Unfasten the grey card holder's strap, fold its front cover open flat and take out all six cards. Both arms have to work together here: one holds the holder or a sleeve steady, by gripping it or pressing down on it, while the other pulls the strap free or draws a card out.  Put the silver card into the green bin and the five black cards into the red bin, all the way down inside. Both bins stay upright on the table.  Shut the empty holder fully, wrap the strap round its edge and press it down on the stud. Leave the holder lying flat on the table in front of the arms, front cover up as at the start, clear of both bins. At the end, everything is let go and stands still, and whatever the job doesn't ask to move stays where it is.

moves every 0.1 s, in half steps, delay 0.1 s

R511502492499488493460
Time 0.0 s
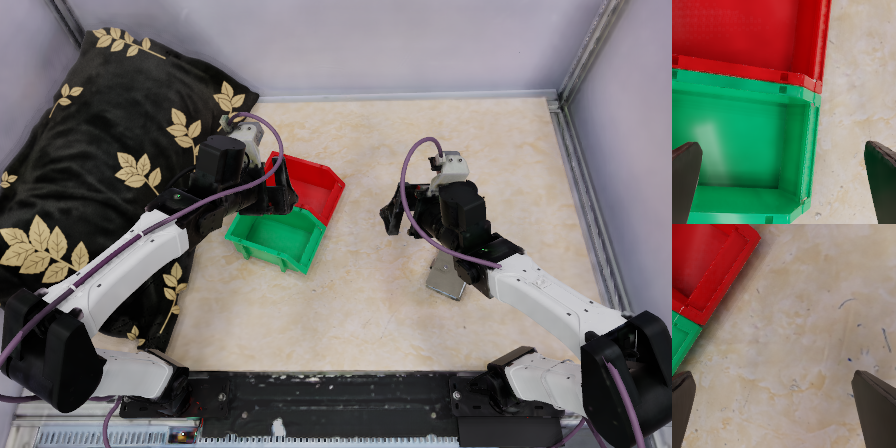C561 R525704372460543581590537525084 L465696376535562570593473476084

R522504485500474484460
R532504479499462477464
R532498475500456475490
R525490471503450474494
R520482472505446475500
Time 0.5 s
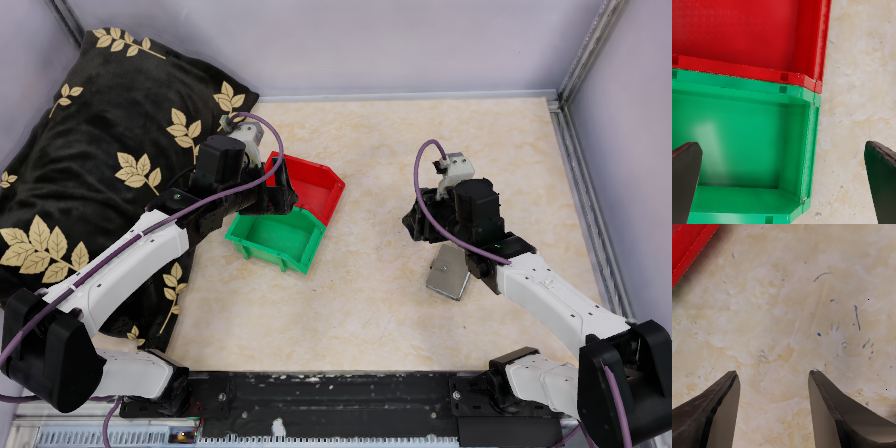C561 R532709368454552572589528536037 L465696376535562570593473476084

R522476473505444475500
R523478474505442475500
R525488471505442475500
R527502464503442474500
R532526458500442475500
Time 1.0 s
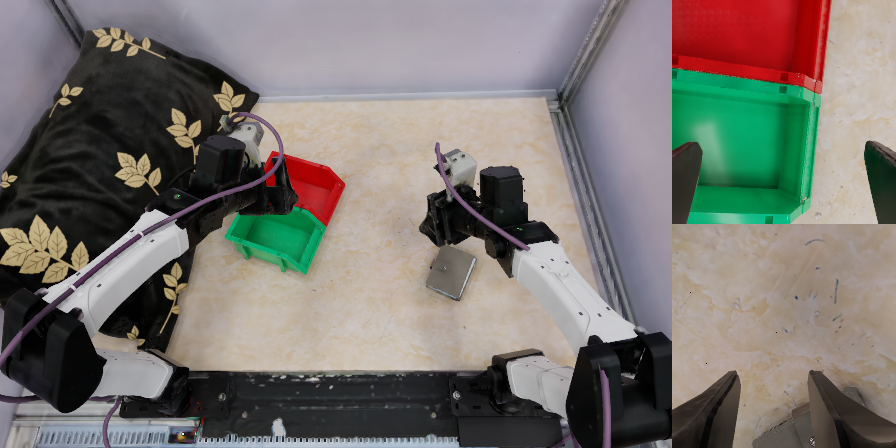C561 R539708365445560558579515560037 L465696376535562570593473476084

R538538457498442474500
R538542460499444477500
R532536463502448480500
R526526469504454484500
R513508480507466492500
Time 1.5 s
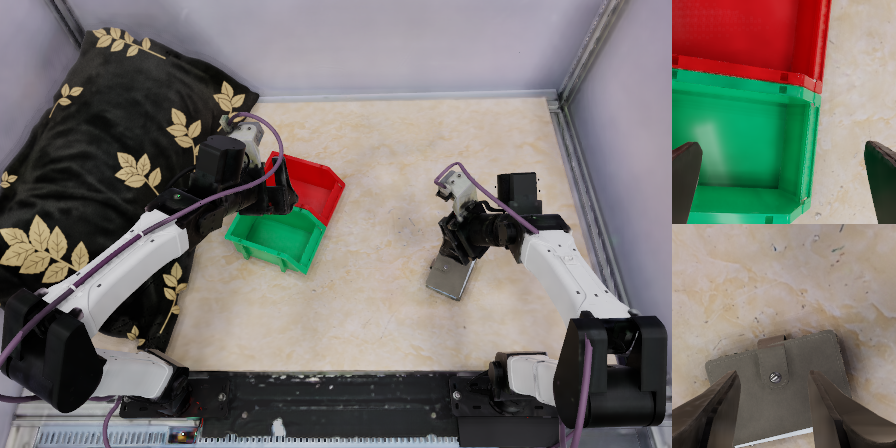C561 R548718357442571540562507578037 L465696376535562570593473476084

R509504484505472496500
R507504488504476497500
R507506488501478498500
R506506490501480498500
R504502489500482500500
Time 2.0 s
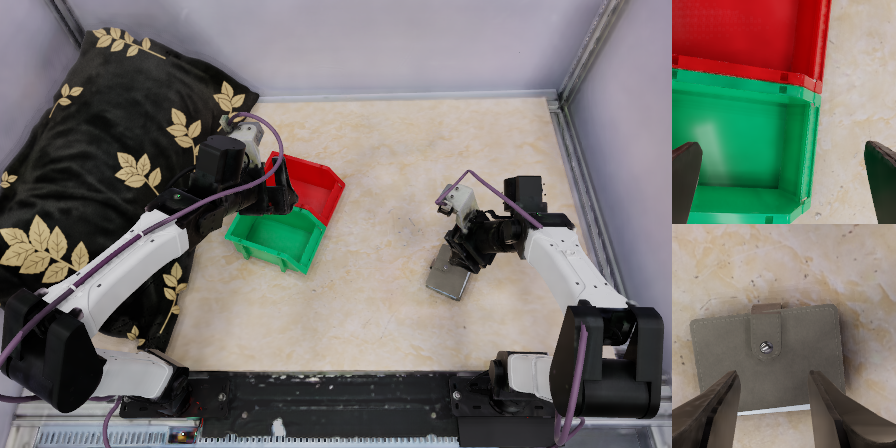C561 R551722355443575534552502585037 L465696376535562570593473476084

R503500490502484501500
R503502490499484502500
R503502490499486502500
R499500493498488503500
R496494495500490504500
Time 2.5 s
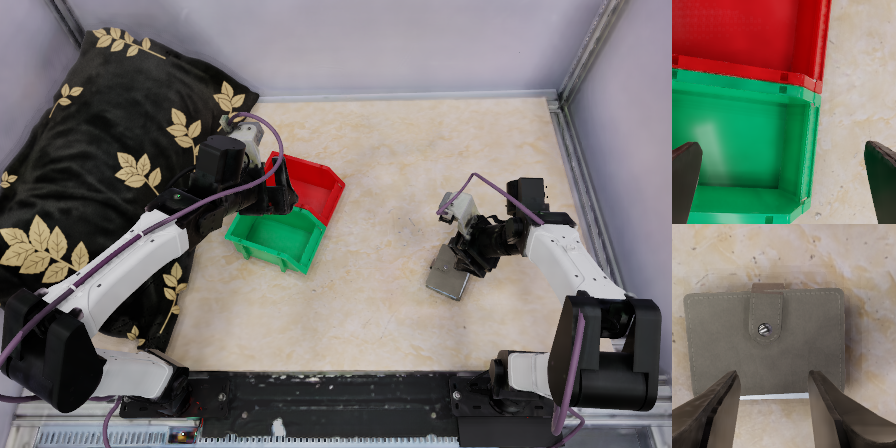C561 R553725353443577530547500588037 L465696376535562570593473476084

R493490496501494507500
R492488498501496507500
R492488498499496506500
R492488498499496506500
R492488498499496506500
